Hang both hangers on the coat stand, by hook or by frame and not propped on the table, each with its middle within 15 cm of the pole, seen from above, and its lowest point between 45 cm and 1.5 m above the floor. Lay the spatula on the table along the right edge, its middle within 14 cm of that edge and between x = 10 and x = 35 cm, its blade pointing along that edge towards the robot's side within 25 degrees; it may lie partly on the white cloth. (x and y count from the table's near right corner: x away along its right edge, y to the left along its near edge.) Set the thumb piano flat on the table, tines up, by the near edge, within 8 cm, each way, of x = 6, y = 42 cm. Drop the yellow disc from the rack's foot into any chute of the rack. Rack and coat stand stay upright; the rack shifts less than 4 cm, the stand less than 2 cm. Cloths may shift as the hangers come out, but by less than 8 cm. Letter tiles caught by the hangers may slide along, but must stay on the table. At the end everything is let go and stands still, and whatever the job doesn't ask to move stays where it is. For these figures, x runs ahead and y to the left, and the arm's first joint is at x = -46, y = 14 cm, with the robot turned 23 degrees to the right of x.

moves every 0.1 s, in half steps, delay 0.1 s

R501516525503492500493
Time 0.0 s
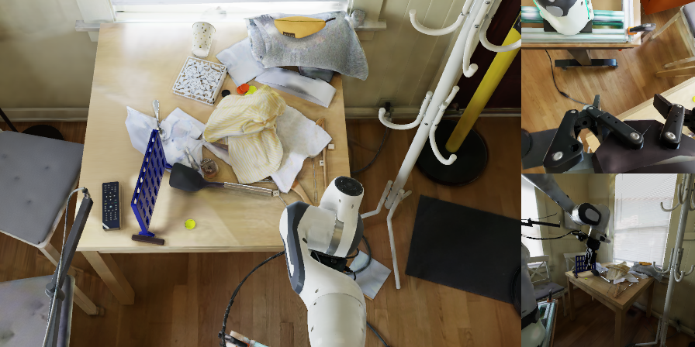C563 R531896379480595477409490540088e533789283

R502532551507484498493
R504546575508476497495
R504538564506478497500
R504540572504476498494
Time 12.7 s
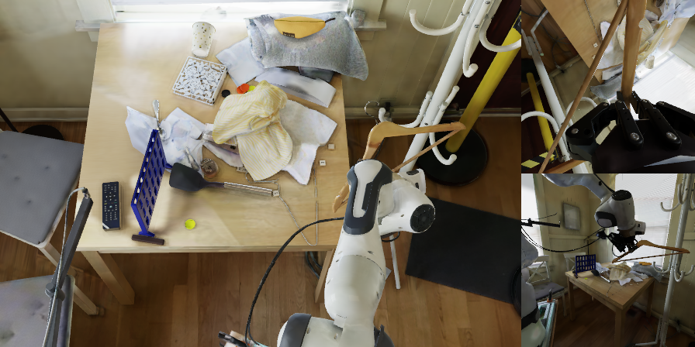C563 R570866447479561576420445522019e534787302

R565380574526544524490
R567382575526544524490
R568386579528544526490
R571388582528544526490
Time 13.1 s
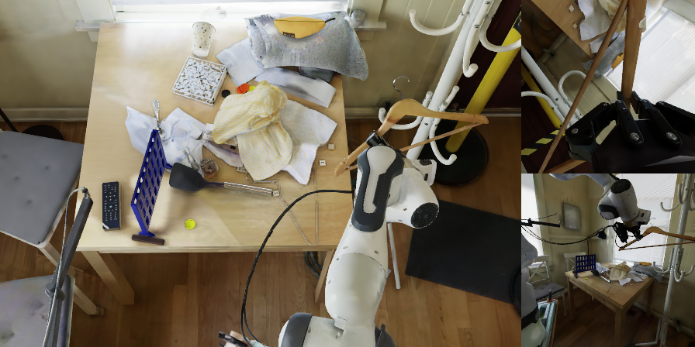C563 R577846457488545588432431526019e535787303

R571392582527544527490
R574392582525542526490
R578418575525538520490
R581444566525534515490
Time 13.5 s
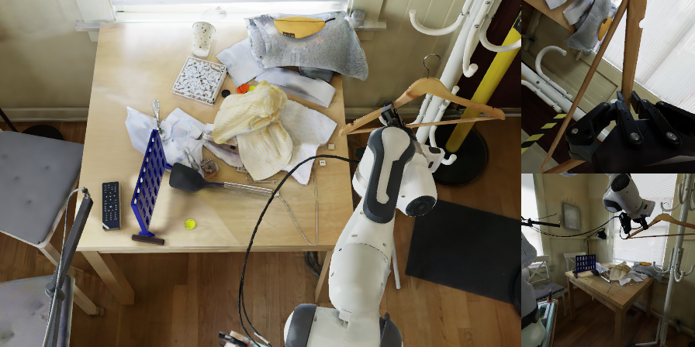C563 R585827468500529596448418525019e538787308

R584484553523526505490
R588512543520522499490
R591532535517518494490
R586540530518516492490
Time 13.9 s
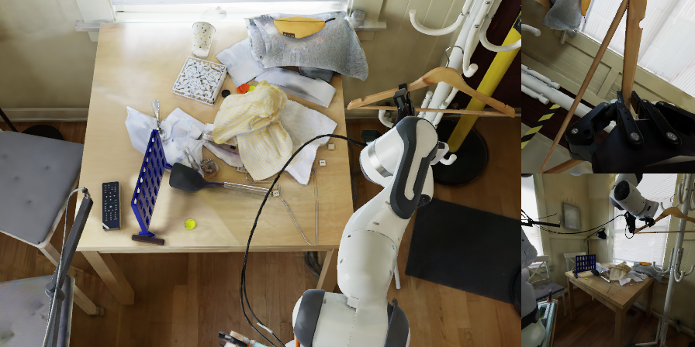C563 R593823475510516598453414518019e542788315

R570548524515512492490
R555552518511508491490
R540552513508506491490
R527542506504504493490
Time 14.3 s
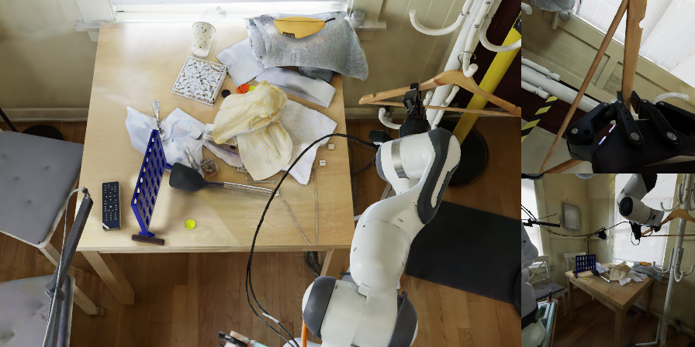C563 R601828478514506599452413512019e546789320

R521540501503504494490
R520538496
R518540492501502496490
R518542492
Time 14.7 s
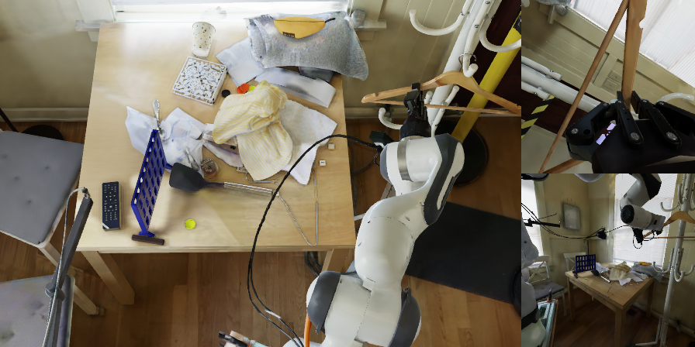C563 R602831480515503599450414510019e548790322

R518544492501502496490
R518544492
R517542491500504497490
R514536491
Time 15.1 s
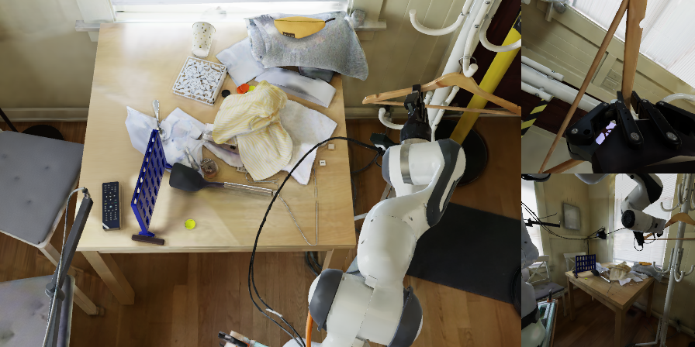C563 R603833481515501599450414508019e549791323

R512532490
R511528488
R511528488
R511528488
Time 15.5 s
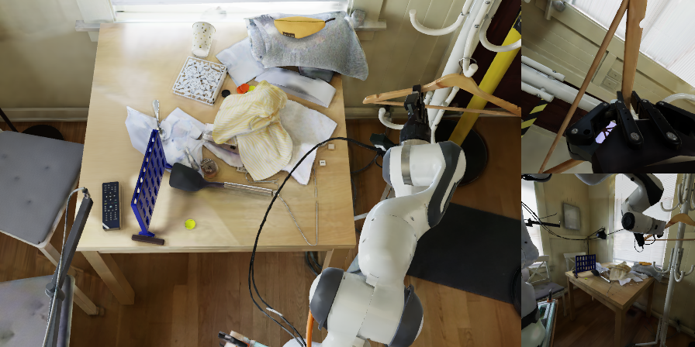C563 R603834481516500599450414508019e549791323

R511528488
R509526487
R508524488
R507522490
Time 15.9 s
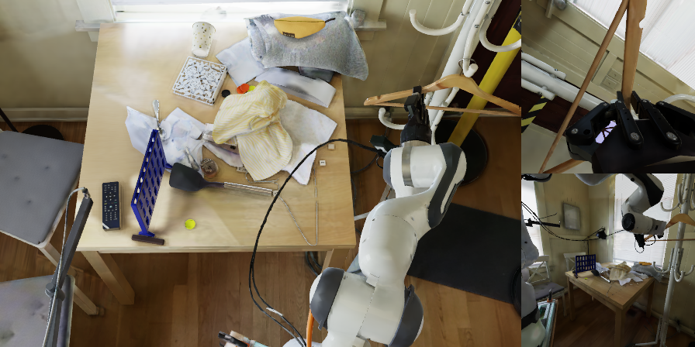C563 R604835480516500599447415508019e549791323

R505520491
R501518493
R500516494
R498516496
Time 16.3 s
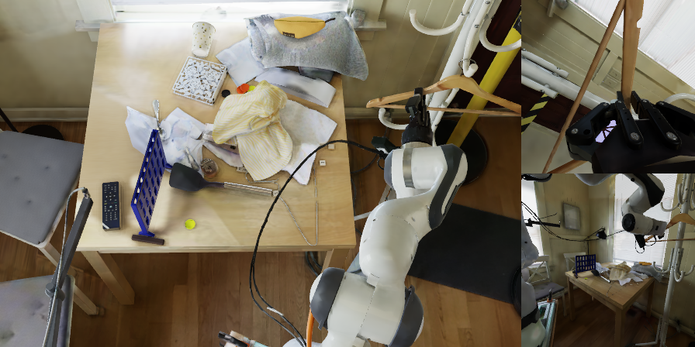C563 R605835480516500599447415509020e550791323

R498516496
R498516496
R498516496
R497516497
R497514497
R497514497
R497514497
R497514497
R497514497
R497514497497500503540
R497512497497500503540
R497512494497500503540
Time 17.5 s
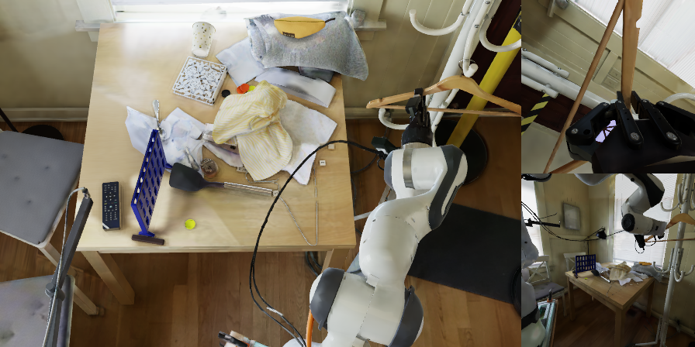C563 R605838479517501599449415510028e549791323

R496492502500498500532
R493472507503498497524
R492464509504498496515
R486458479500492492506
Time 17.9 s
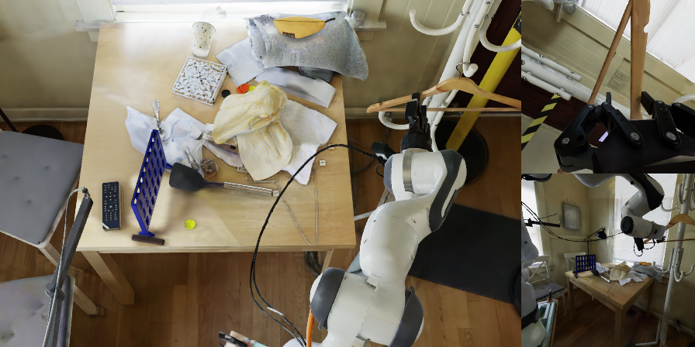C563 R605841478517503598450414512061e549790322

R482454451494488489500
R481452447494488489500
R466460436489484485500
R453474433485480481500
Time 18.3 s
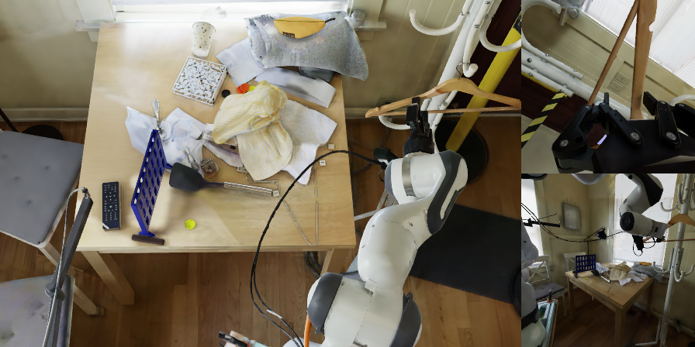C563 R605840472513507599447416513061e547789318

R435500443479474478500
R427518455476470475500
R434518472479474478500
R433524479479474478500
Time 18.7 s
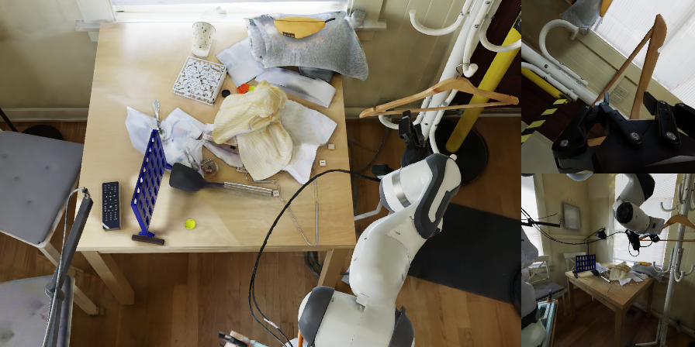C563 R598845464504517598440422516061e543788313

R430528482478472477500
R438520484479474478500
R436522484478474477500
R433526484478472474500
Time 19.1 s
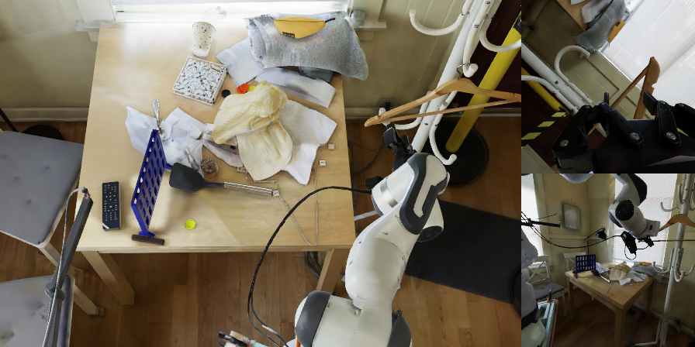C563 R589855460492531595431430517061e542788311

R439518487481476477500
R436522487481474477500
R434528486478474474500
R442520490481476477500
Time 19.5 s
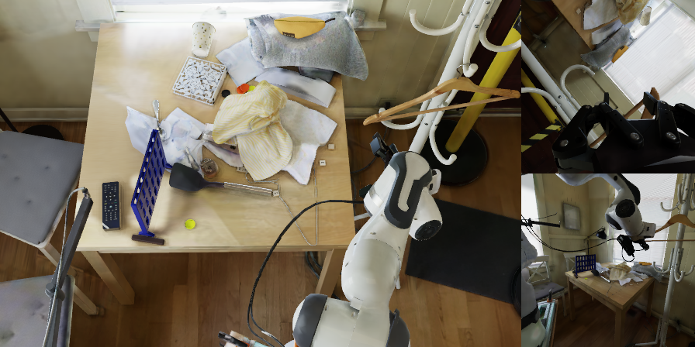C563 R581864457484543589423438516061e541787310

R439524490479476475500
R436528490479474475500
R443522494481476477500
R442528495481476477500
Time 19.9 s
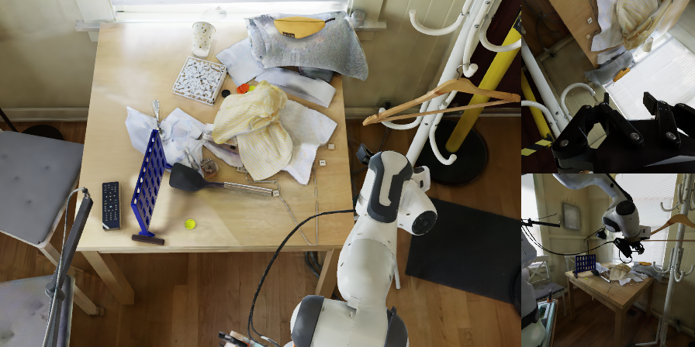C563 R572873454478555580417447513061e540787310

R442534495479474473500
R449530499482476475500
R448536504481476474500
R445542506481474474500
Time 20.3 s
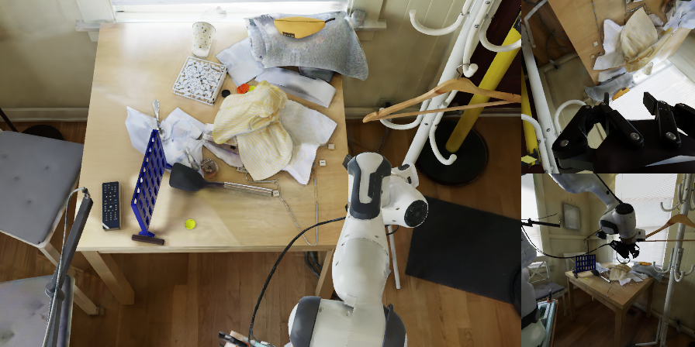C563 R564882450474566570411456509061e539788311

R452538510482476475500
R448542512482474475491
R448546515481474474491
R453542516483476477492
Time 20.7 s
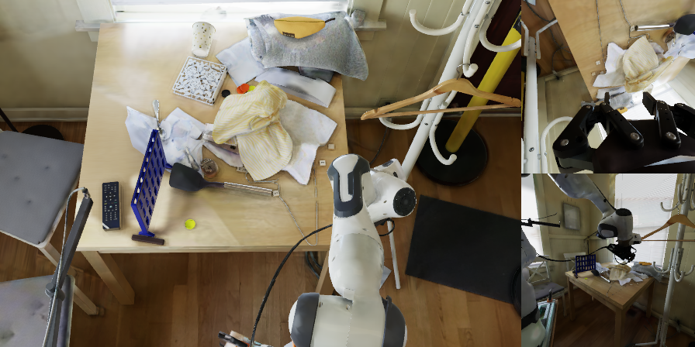C563 R557890448473576560407464503055e540788314

R450544519485476475495
R448548521483474474495
R453544522485476475495
R450546525486474476496
